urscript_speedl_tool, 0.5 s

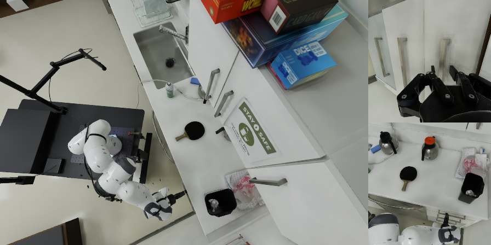R 3 1408 -125, 75 56 35, 51 -83 24, 42. Camera 1296, 0 95 31, 100 0 0

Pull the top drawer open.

speedl(in_tool([0.000, 0.000, 0.021, -0.01, 0.00, 0.01]), a=5)
rq_move(133)
